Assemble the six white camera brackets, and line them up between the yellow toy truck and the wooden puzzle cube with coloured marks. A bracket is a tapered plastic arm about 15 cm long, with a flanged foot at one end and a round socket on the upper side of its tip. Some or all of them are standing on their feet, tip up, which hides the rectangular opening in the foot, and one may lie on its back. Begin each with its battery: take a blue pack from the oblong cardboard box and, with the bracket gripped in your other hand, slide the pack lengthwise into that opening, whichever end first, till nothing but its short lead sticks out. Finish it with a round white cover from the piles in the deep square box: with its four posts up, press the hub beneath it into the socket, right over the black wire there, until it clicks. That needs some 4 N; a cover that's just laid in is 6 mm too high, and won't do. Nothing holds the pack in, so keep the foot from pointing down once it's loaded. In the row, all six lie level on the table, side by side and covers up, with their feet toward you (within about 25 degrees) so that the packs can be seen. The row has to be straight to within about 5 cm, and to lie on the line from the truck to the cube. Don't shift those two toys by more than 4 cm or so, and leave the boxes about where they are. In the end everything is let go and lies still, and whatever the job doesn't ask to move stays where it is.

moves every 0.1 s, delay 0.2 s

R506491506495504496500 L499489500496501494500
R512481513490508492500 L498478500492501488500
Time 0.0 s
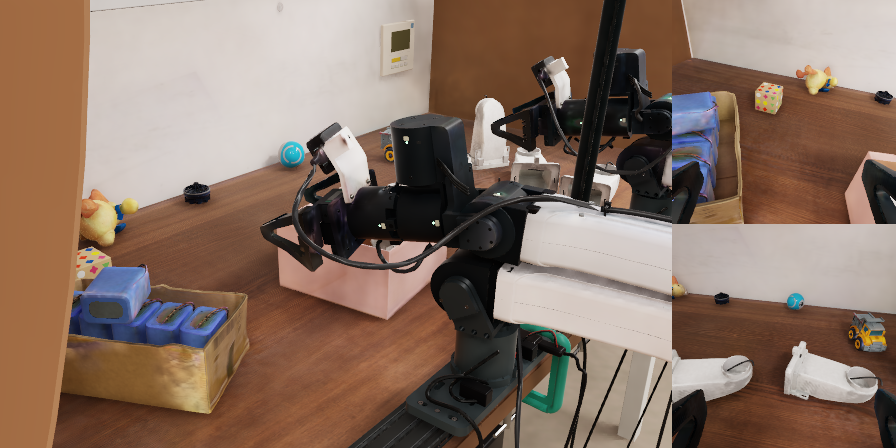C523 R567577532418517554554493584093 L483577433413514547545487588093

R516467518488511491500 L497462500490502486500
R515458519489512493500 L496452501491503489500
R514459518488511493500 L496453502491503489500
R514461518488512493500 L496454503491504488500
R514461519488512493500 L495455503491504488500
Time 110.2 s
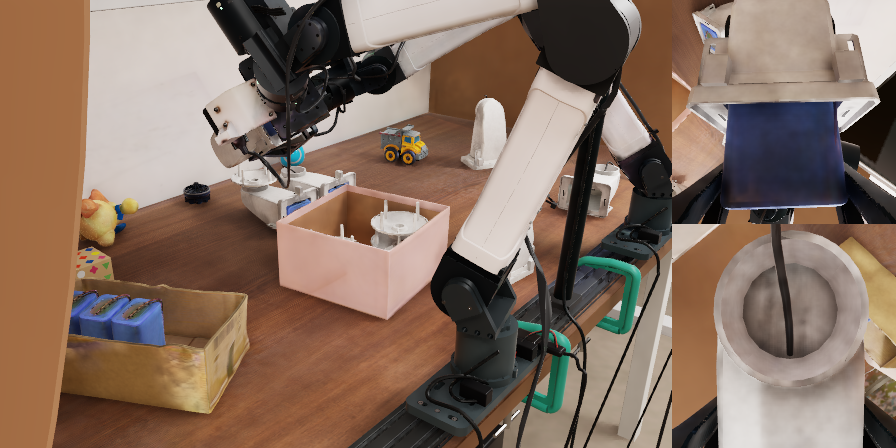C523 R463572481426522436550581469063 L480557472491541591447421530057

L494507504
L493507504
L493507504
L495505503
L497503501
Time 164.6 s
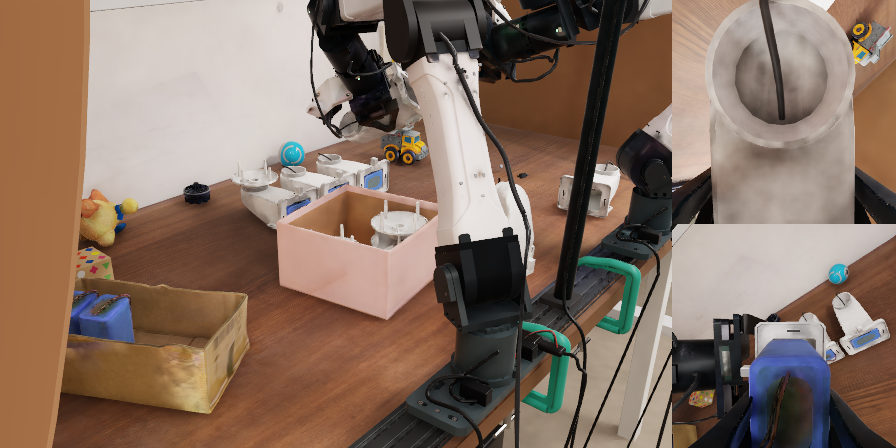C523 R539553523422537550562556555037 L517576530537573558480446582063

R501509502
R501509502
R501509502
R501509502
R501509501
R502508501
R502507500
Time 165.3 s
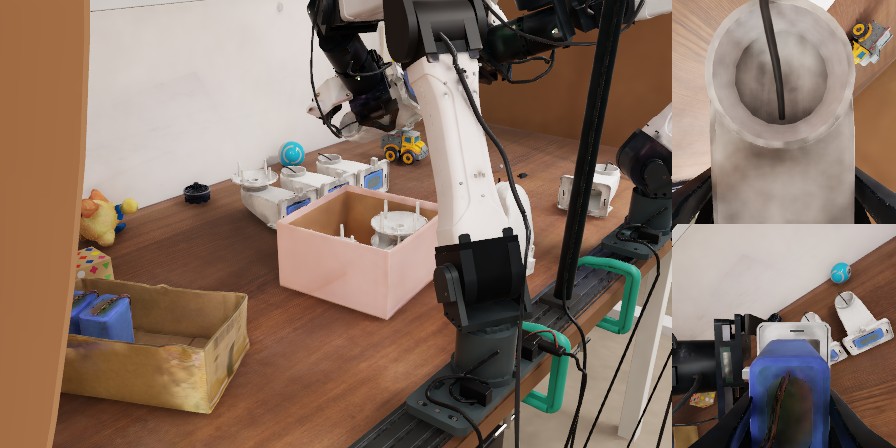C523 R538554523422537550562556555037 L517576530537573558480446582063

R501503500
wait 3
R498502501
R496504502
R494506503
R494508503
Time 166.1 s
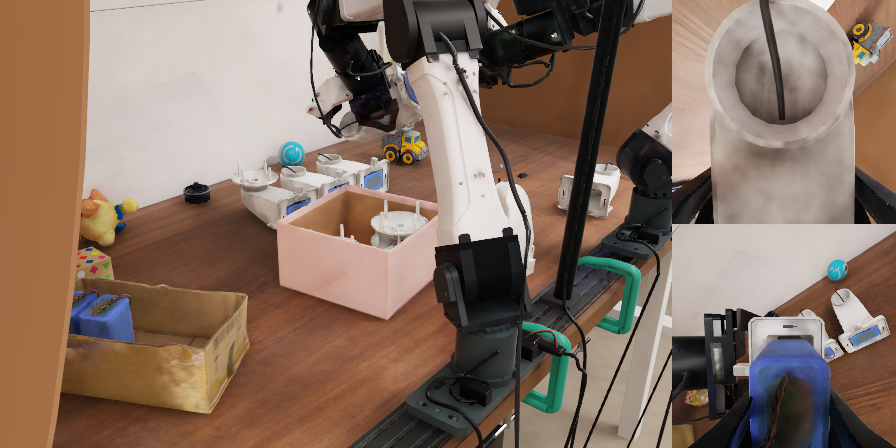C523 R538555524423538551563556554037 L517576530537573558480446582063

R490510504
R488511505
R487512504
R492508502
R493506501
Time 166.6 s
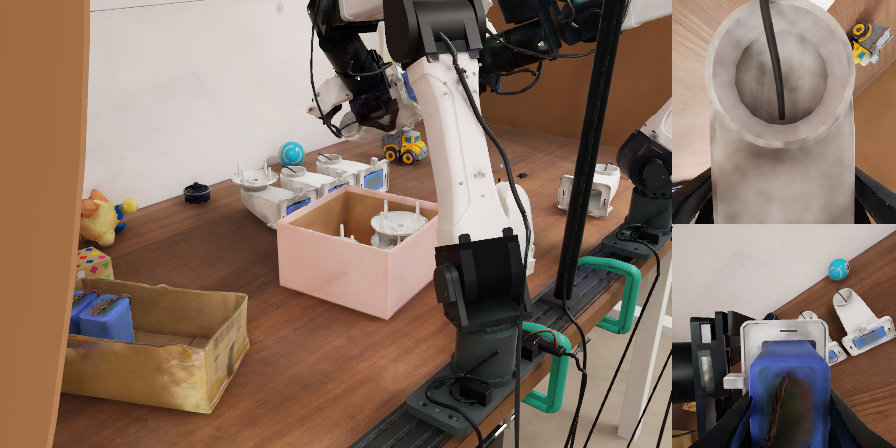C523 R534559526423538551563556553037 L517576530537573558480446582063

R494504502
R493506502
R494507502
R493506502
R493506502
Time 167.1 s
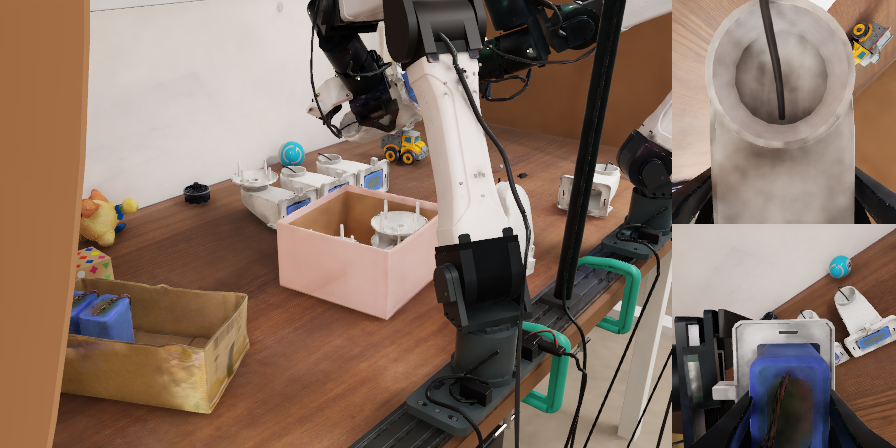C523 R531561526423538551563556554037 L517576530537573558480446582063

R495504502
R498502501
hold
hold
hold
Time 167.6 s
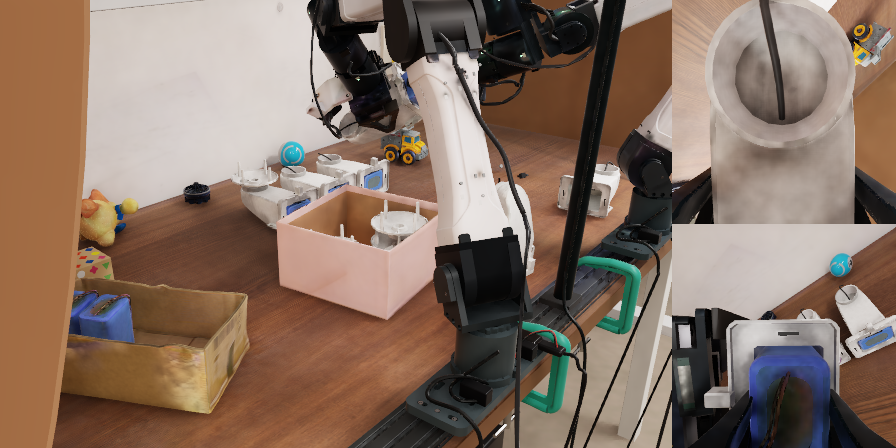C523 R530563527423539551563556554037 L517576530537573557480446582063

hold
R499501500500500500514
R499501500500500500513
R499501500500500500512
R501504500
R501504500 L501498501
R501504499 L501498501
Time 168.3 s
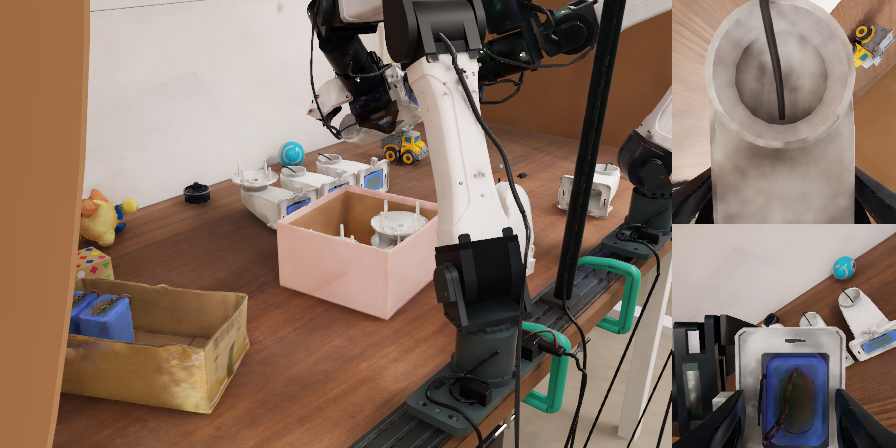C523 R529562527422537551562556554050 L517577529537573557480446582063

R508498497 L501498501
R516491495 L501498501
R521481493 L501498500
R523473493500501503500
R514478494500501504500
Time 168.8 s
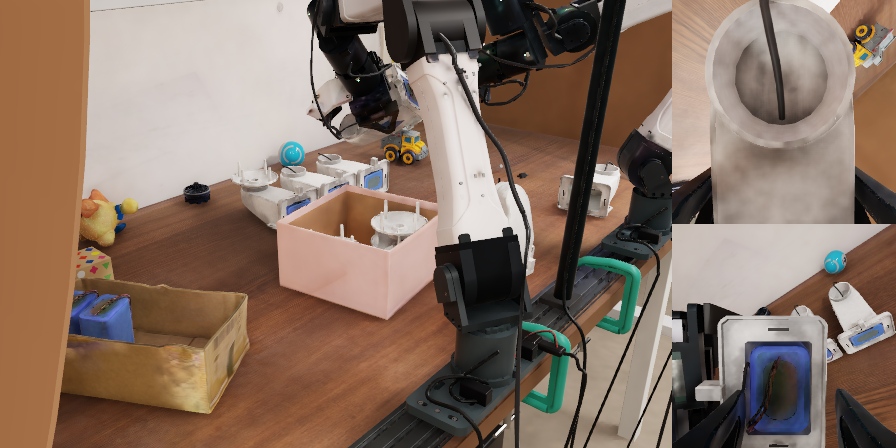C523 R534562527424541550565553554050 L517577529537573557480446582063

R505480496500501505500
R500483498500501505500
R499484498500501505500
R499484498500501505500
R499484498500501505500
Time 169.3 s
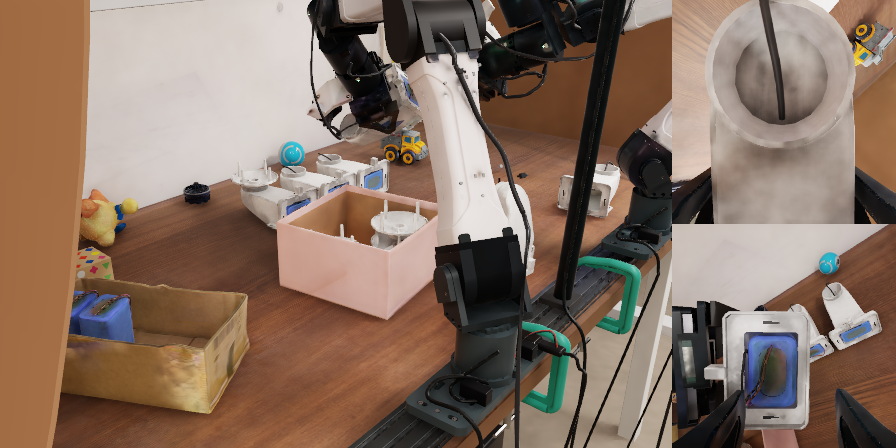C523 R538561526425542550566552554050 L517577529537573557480446582063

R500486499500501505500 L500498500
R500491500500501503500 L500498500
R500496500 L500498500
hold
L500498500
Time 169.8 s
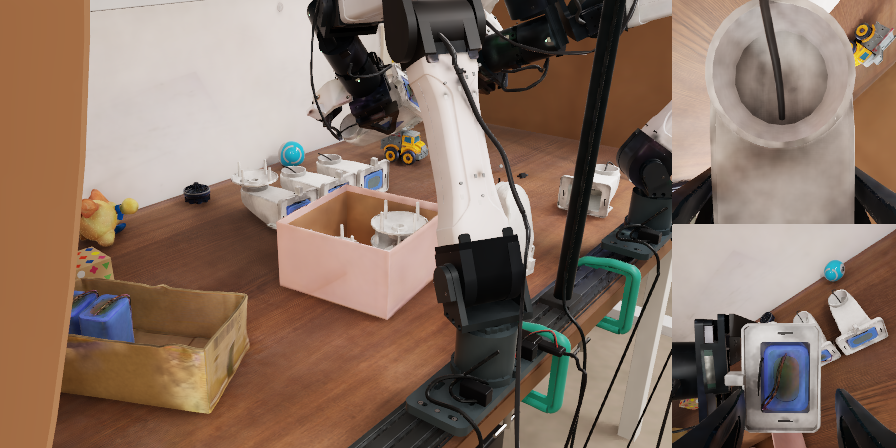C523 R538557525423538551564555554050 L517577529537573557480446582063

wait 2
R513508504496505497505 L488493495498504506490
R526515508492510494505 L476487490496507511490
R526512509491511496500 L471485494499508513490
R527509512490513498505 L459491497501509518490
R531512514489515497505 L453501492497509520490
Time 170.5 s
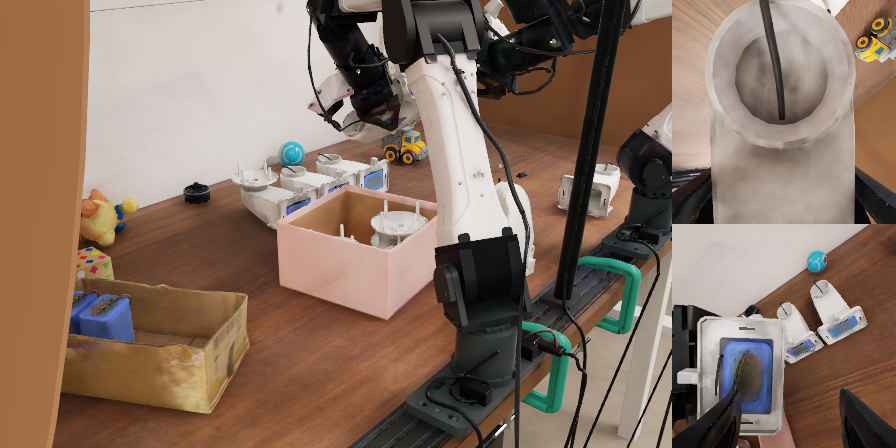C523 R544561526430547553571552547054 L516572526538577552487449585063

R528511514491514497500 L458506493497508518490
R528511514491515498506 L456507493498509520490
R532514514490516496506 L456507490498510522490
R528512513491514497500 L460508491499509520490
R528512513490514497505 L457511489497509520490
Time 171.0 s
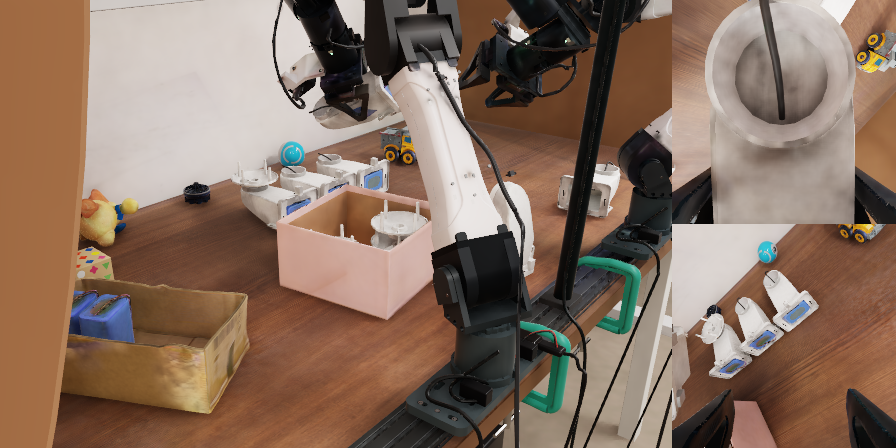C523 R557568529445561557583549528064 L504570523529584546505451587063

R531515512489514496505 L455514486495509521490
R527514509490512496500 L459513488495508519490
R527515508489512496506 L456516485494508520490
R530518509488513495506 L454518484492509520490
R526516507490511496500 L458518485492508518490
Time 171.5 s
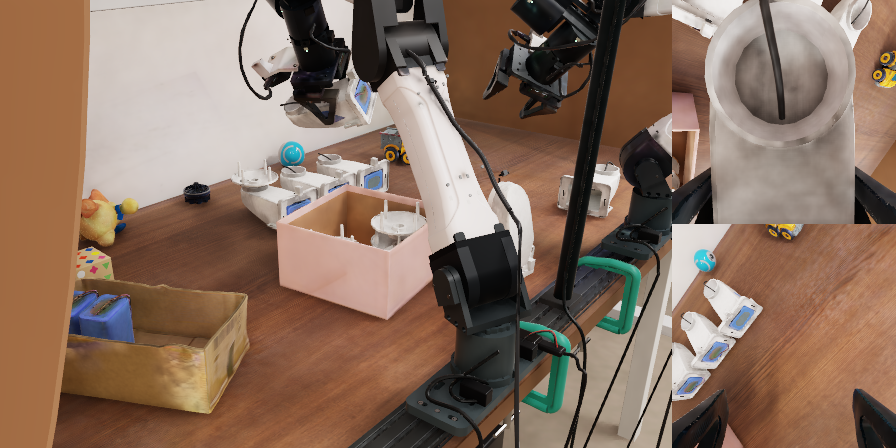C523 R570573534461571558590544506072 L493571519517589542523455586063

R526517506489511496505 L455521484491509519490
R531521507488512494505 L453524482490509521490
R528519506489510494500 L457521483491508519490
R528521505488510494505 L455525481490508519490
R531524505487510493505 L454532478487509518490
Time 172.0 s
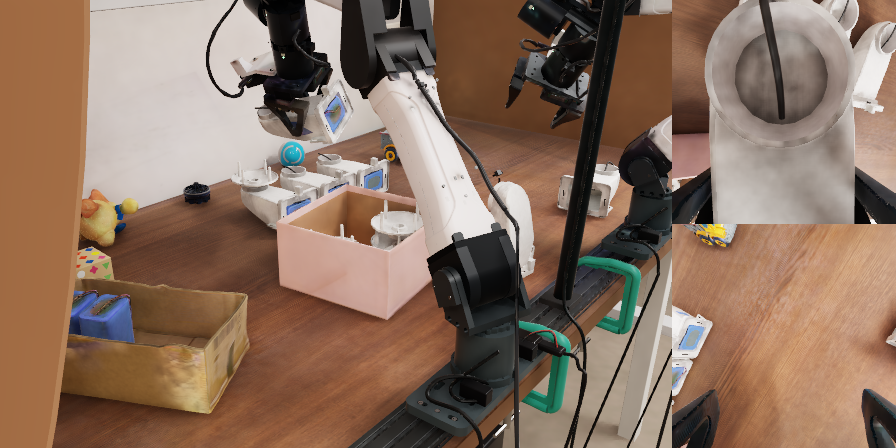C523 R583579538478581555591537482079 L481574516503593537540465585063

R528522504489508493500 L458531478486508516490
R528525502488506492506 L457534478486508516490
R530528502486507490506 L456540478485509516490
R531529501486507490500 L458541476484509516490
R532530500485507490500 L458545477485508515490
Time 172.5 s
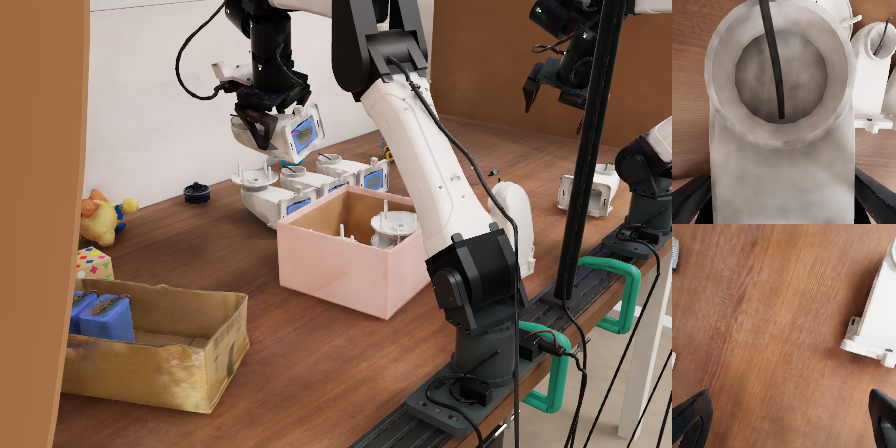C523 R595583542492587548588529463089 L470581513491595531554478581063

R534530500485508491500 L459547479486507515490
R532529499485507491500 L462545480487506513490
R532530499485507491500 L468547485488503509490
R531528499485507492500 L472545490489502506490
R529527498486506493500 L476542493491500504490
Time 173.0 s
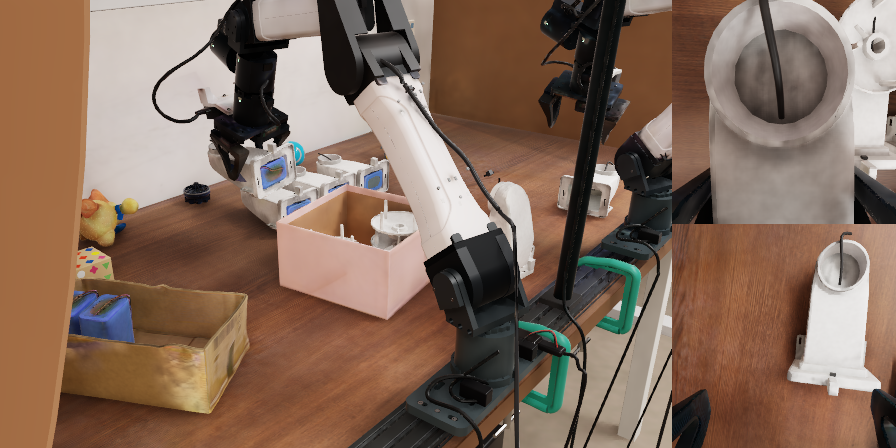C523 R608590545508593535583514445089 L459594511480594526563492577063

R520521497490503495500 L480532493492500504490
R510515496493500497500 L481524494494499505490
R505512494495499499500 L482519495494499505490
R504511494496499499500 L484520495494499505490
R504510494496499499500 L485521495494499505490
